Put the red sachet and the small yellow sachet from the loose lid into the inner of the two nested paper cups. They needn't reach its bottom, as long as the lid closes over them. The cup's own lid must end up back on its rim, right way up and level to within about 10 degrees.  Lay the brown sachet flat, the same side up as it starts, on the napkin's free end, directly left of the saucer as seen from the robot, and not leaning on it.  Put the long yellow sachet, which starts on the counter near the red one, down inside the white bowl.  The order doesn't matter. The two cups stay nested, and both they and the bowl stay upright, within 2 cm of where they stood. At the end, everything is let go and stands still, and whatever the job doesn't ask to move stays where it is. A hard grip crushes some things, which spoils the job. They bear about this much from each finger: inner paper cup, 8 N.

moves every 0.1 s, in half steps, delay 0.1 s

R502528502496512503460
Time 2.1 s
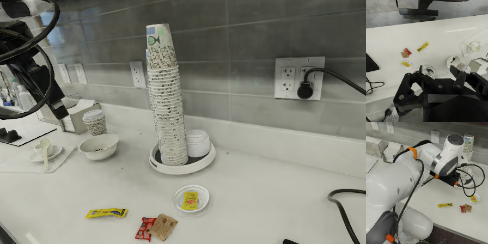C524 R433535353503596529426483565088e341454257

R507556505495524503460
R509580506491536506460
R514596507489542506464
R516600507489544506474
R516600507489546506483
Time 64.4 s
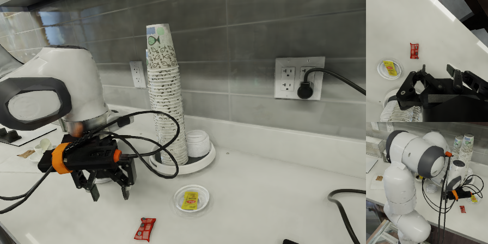C524 R451593351499600502400499506072e386443304

R568520482500506500500
R564520485500506500500
R565518487500506500500
R554516493
R550516496500502500500
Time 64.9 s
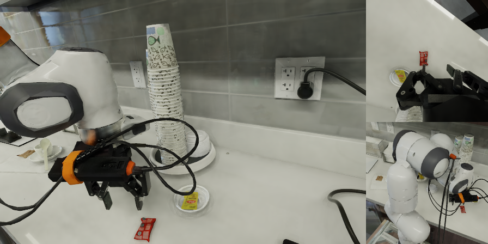C524 R459594345499600502401499513072e390445304

R544516497
R544516497500502500500
R542514498
R542514498
R541514500500500500500
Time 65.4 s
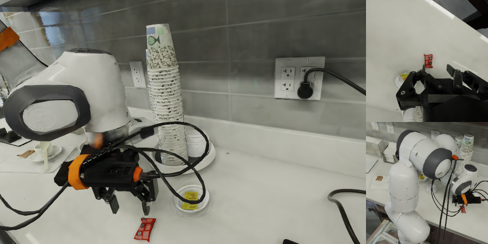C524 R463595342499600501401499516072e392445305

R541514500
R537516501500500500500
R533514504
R528514507
R524512509
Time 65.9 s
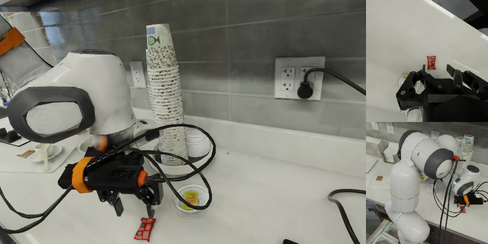C524 R465595340499600501402499518072e394446305

R525512511
R525512511
R523512512
R520512510
R514510507
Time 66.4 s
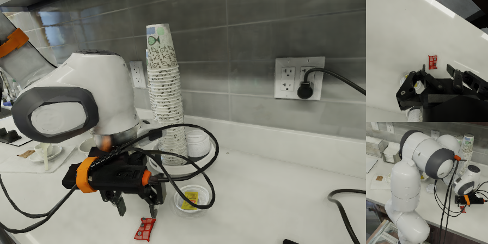C524 R467596341500600501402499517072e395446306

R507506505
R501502504
R497498505
R495496503
R496494501
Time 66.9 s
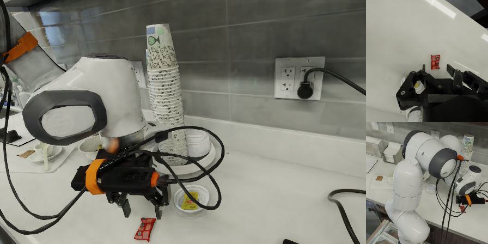C524 R469598342499600501401499516072e397447307

R496494499
R498494498
R498496498
R496496499
R496496499
R496494499
R495512497500500500472
R493526497500500500472
R491538496500498500474
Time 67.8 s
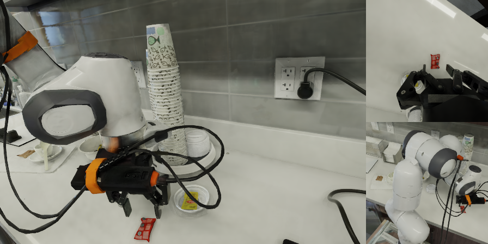C524 R469597342499600502401499517060e398448307

R493536497500498500484
R496540499498498502494
R500538498
R500538500
R502536500
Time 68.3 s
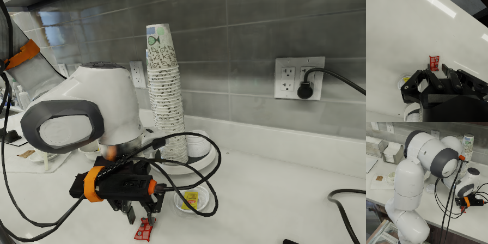C524 R467602341499600501401499516044e400449308

R502536502
R502536502
R504534501
R504528501
R504522501
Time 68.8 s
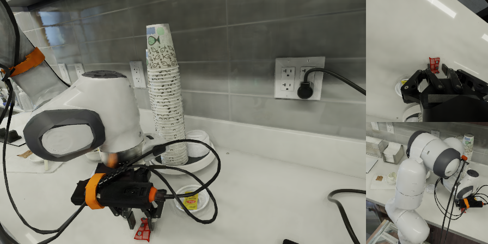C524 R467605341499600501401499516044e402450309

R506518501
R507516503
R507514503
R507514503
R505512503
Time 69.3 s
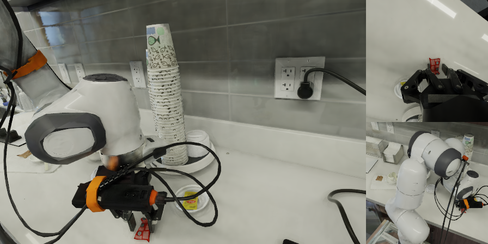C524 R467606341499600501401499516044e403451310

R504508501
hold
hold
R500496500
R498496500
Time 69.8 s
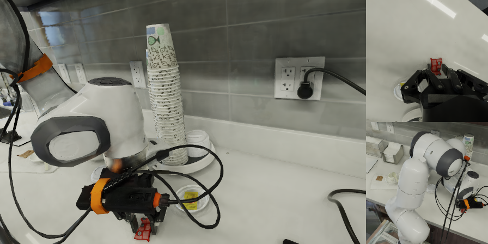C524 R468608341499600501401498516044e405452311

R498496498
R498496498
R498496498
R498496498
R498496498
R498496498
R498496498500500500460
R498496498500500500460
R498496498500500500460
R496498499500500500468
R496498499500500500473
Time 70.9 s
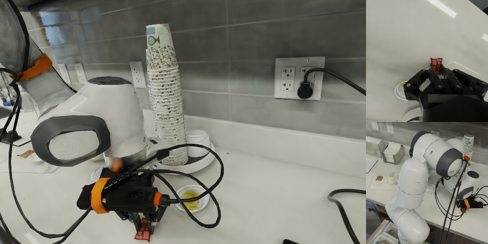C524 R468607342499600501401499516027e405451311

R496498499500500500473
R496498499500500500473
R496498499
R496498499
hold
hold
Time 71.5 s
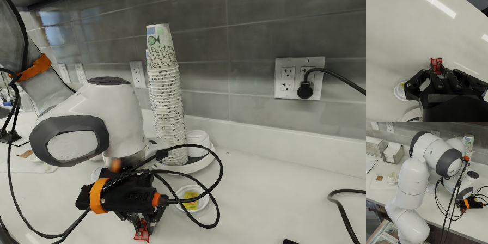C524 R467607341499600501401499516027e404451311

hold
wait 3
R499476504
R496450509
R486432523500502500490
R475420536500504502490
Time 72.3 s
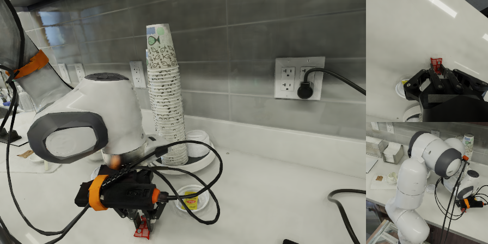C524 R468603342500600502401500515027e401450309

R461426551500506502490
R453436560500508502490
R446452568498510502490
R447464570498510502490
R447472572498510502490
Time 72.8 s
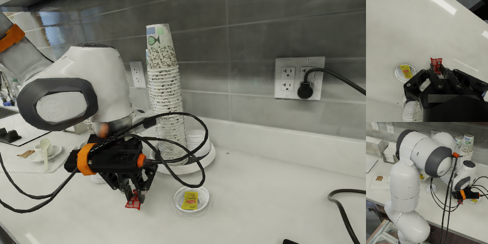C524 R461592354500600504402500517027e391445307

R449476571498508502490
R451478571498510502490
R453478571496510503490
R454478575496510503490
R458476576496510503490
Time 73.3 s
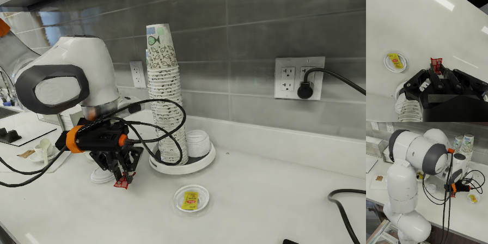C524 R452588368500600505402499520027e387444308

R461476579498510500490
R463476579498510500490
R461476579496508501490
R460476577496508501490
R463476579496508501490
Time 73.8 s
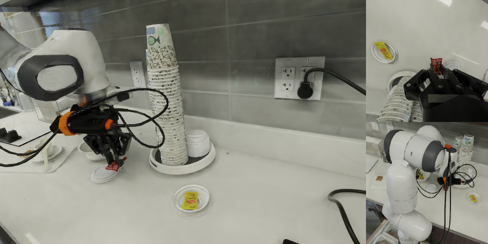C524 R443584383501600507403499524027e384444309

R465478578496508501490
R465480578494508501490
R465482580494508501490
R467484582494508499490
R468488584494508499490
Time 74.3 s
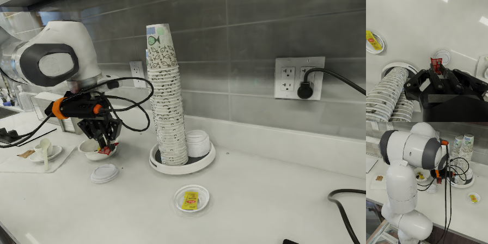C524 R434578397501600509404498527027e382444312

R468492584494510499490
R468496584494510501490
R470496586494508501490
R470496586494508499490
R471496587494508499490
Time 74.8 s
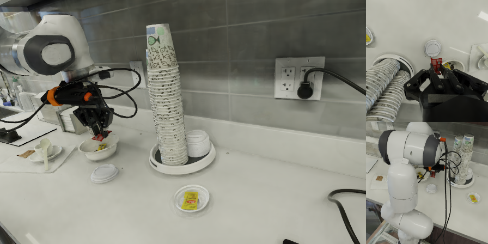C524 R427574409501600510404498530027e382445315

R469496588494508499490
R469498590494510499490
R471498589494510499490
R471498589494510499490
R471498589492508500490
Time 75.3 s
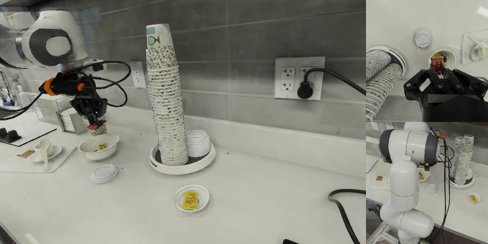C524 R417570425501599511406497533027e383447321

R471500589491508498490
R471500591493510497490
R471502591493510497490
R471502591493510497490
R473502591493510497490
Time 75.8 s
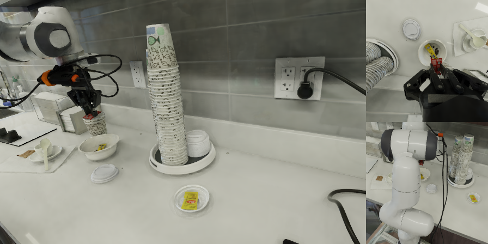C524 R409566440501599511407497535027e384450328

R473504591493510497490
R475508591493510497490
R478514586493508497490
R487518570493508495490
R492526563493508495490
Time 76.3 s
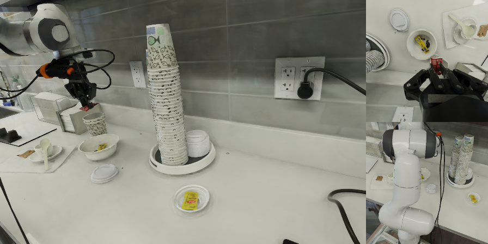C524 R401562453501599512407496538027e384454335

R496532554493510495490
R499534547493510495490
R506532538493508495490
R508536531493506495490
R511536524493506493490
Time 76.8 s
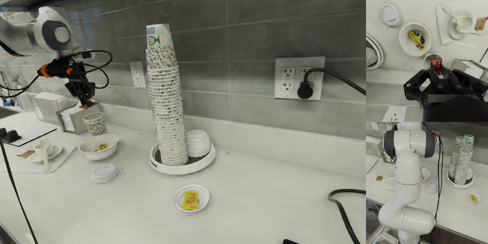C524 R398563460500599512408495539027e384458340

R512536520493506493490
R511540516493506493490
R513542514493506493490
R515544513493506493490
R517542513495506493490
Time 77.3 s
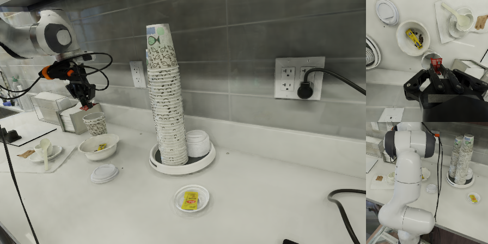C524 R397566461500599512408496539027e385460342

R519536513495506493490
R518530511495506493490
R519528513495506493490
R518526511495506493490
R518526511495506493490
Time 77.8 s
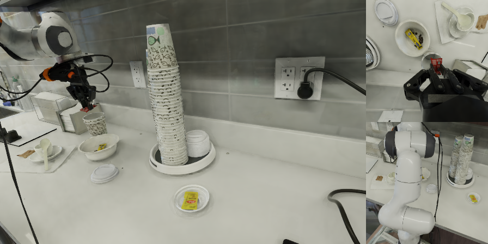C524 R397567462501599511408496540027e385461344

R514526507495504495490
R509518506
R505508503
hold
R502494498
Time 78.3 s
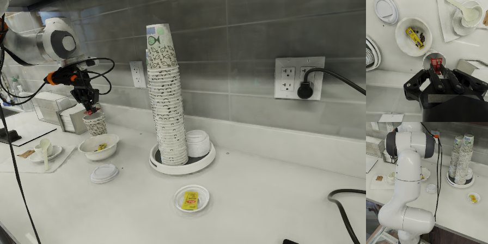C524 R399571463503600509409499542027e385463346

R499494496
R499496494
R499498494
R499498494
R499498494
R499498494
R499498494
R499498494
R499518494
R498536492
R499546494
R500540500
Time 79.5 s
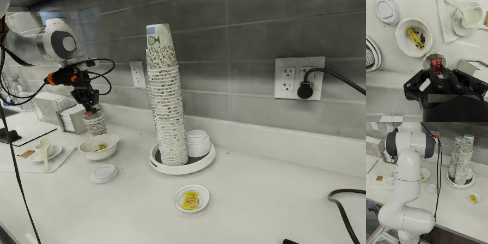C524 R399573462503600507409500542027e386464347

R502540510
R501540516506500501490
R502538518508500500490
R502542518506500501490
R501546516506500501490
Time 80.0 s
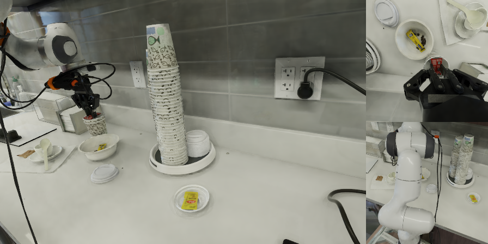C524 R399577461503600507409500542027e386464347

R501546516
R502540518506500499490
R500532518506500499490
R500522518506500499490
R500516518508502498490
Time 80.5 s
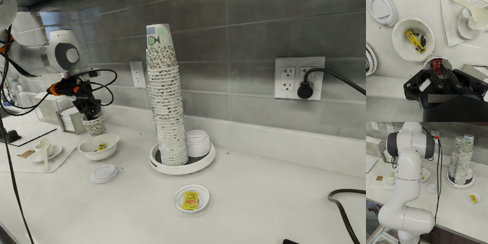C524 R398582460503600506409500541027e386466349

R502514520508502498490
R502512518508502498490
R501514516506502499490
R500512512
R500510510
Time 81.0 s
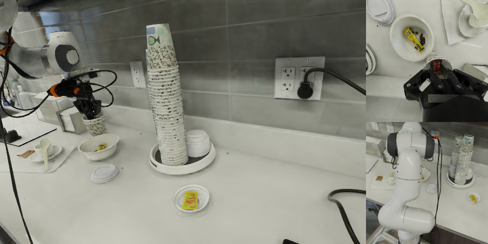C524 R399583462504600508409500542027e386467349

R501506506
R501500504
R503498504
R500496502
R500496502
R500496502
R500496502
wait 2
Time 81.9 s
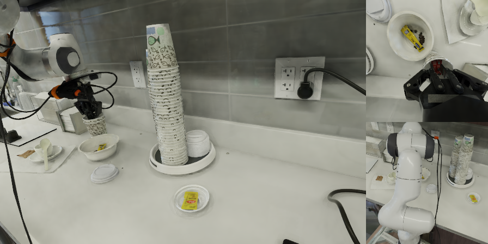C524 R399584463504599510409499542027e386467350

hold
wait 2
R500500498500500500517
R500500498500500500517
R500498498500500500517
R500498498500500500510
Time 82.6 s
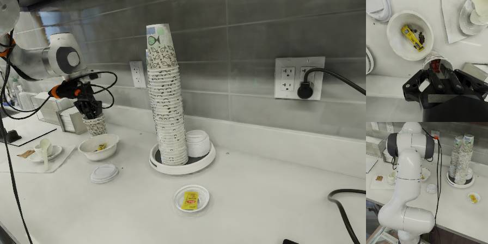C524 R399583463504599510409499542042e386467350

R500470498
R500444498500498500500
R502424491
R503414483
R506424470
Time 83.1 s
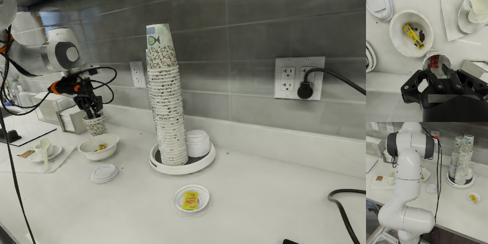C524 R400576464505599511410500543044e386465348

R509438462497494505500
R519458443497492505500
R528472427497490507500
R533486410499490506500
R536494403500490508500
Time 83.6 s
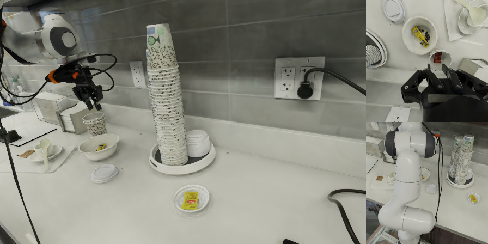C524 R406568458507599510409502541044e385460342

R535502401504490507500
R534508403505490507500
R534512405505490505500
R532512406505490505500
R533512408507490505500
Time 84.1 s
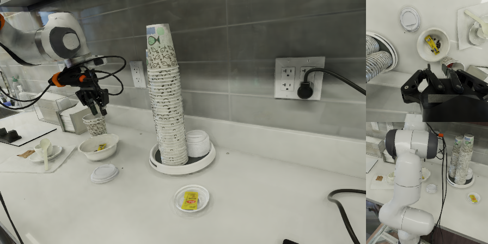C524 R415571444505599510407501537044e387454334

R535512409507490505500
R537510409507490503500
R539510411507490503500
R539510411509490502500
R540510413509490502500
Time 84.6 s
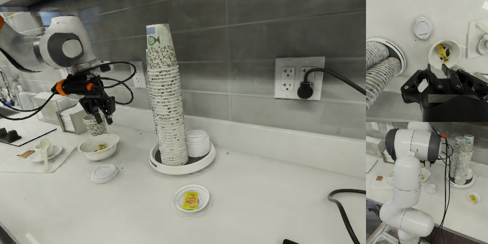C524 R424574430504599511406501533044e387451327

R540510413509490502500
R540508413507490503500
R540508414507490503500
R540508416508492500500
R541508418508492500500
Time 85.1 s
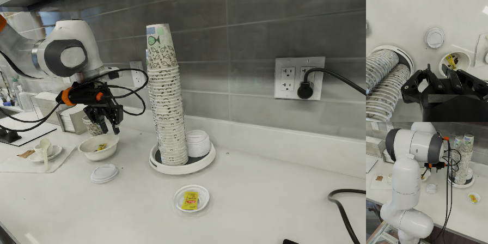C524 R434578416503599512404499529044e388448321

R541510418508492500500
R543508418508492500500
R545508420508492498500
R547508421508492498500
R548508423508492498500
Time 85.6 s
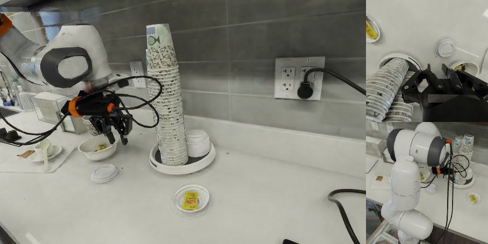C524 R443582402502599513403499526044e389447317

R550510425508492498500
R553510426508492498500
R553510428508492498500
R555510430508490498500
R556510434508490498500
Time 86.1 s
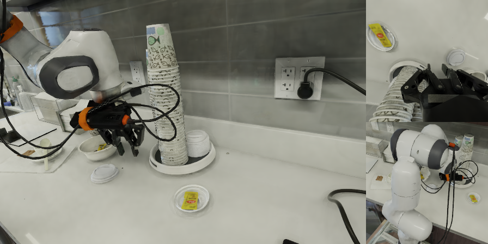C524 R453585390502599515403498523044e391447315

R558512435508490498500
R561516439507492496500
R566520442507492496500
R569524445507492496500
R571526449508490498500
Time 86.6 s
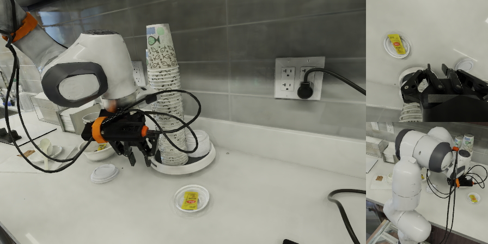C524 R465588377501599517402498518044e395448312

R576526454508490498500
R582526459508490498500
R584526463508490498500
R587526466508490498500
R563520479506494499500
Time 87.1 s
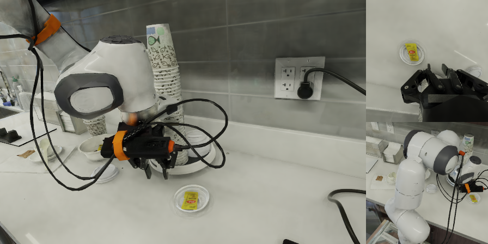C524 R478591367502598519401499513044e401450312

R560520484506494499500
R553518489506494501500
R551516490506494501500
R542512494506494501500
R535510493505494503500
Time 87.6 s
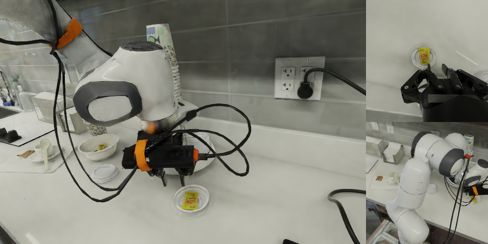C524 R487594363503598519401500511044e407453312

R530508496505494503500
R528508496505496503500
R525508495505496503500
R523508493505496503500
R521508494505496503500
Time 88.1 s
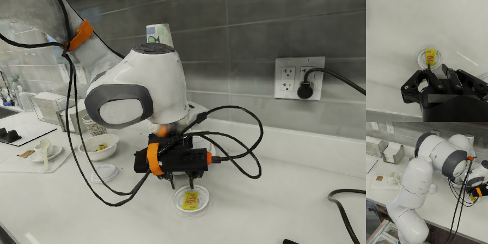C524 R492595362503598519401501510044e410455313

R521506494505496503500
R520506496505496505500
R514504499505496505500
R508504500505496503500
R504504501505496503500
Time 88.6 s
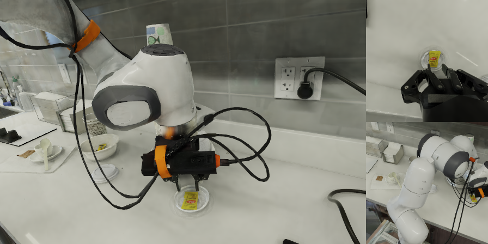C524 R495596361502598520400500509044e412456312

R502502502505498503500
R502502502505498503500
R502502502507498503500
R502502502505498503500
hold
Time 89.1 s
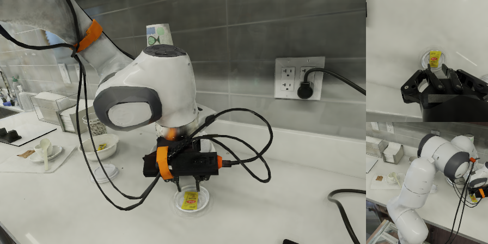C524 R495596360502598521400500509044e412456312

R501500506
R497500507
R497500507
hold
hold
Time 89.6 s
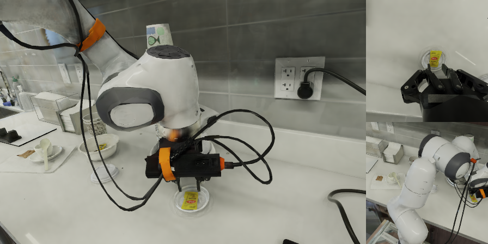C524 R495596361500598522400499508044e413457312

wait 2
R500514498
R498526498
R498536500
R500530500
R506528501
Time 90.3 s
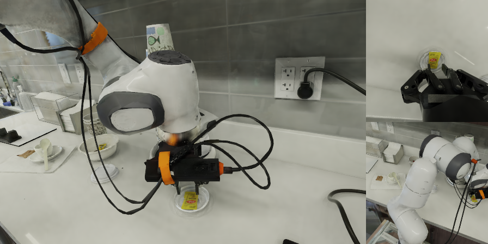C524 R494600361498598522400496508044e415458313

R511524502501500494500
R511522502501500494500
R511522502501502494500
R511522502501502494500
R511522502501502494500
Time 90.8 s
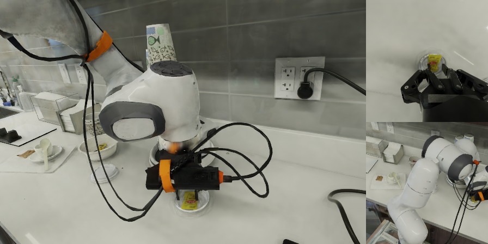C524 R493603361498598522400496508044e417460313

R511518502501500494500
R511514502501500494500
R510512500499500494500
R510512500499500494500
R508512500499500494500
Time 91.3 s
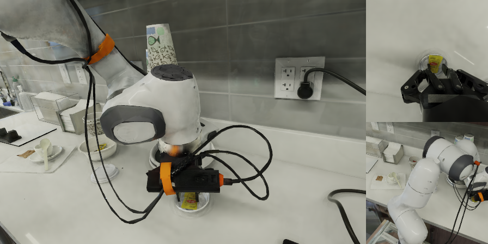C524 R494605361498597522400496508044e417460313

R508512500499500494500
R506512499
R504512497
R501512496
R497512496
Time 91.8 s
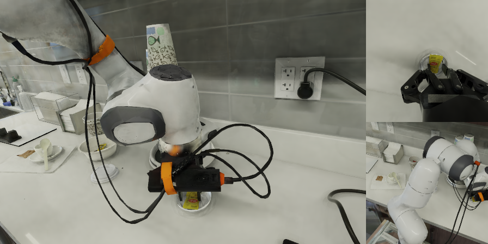C524 R495605361500597523400499508044e418461314

R497512496
R495512497
R495506497
R498494500
R498494498
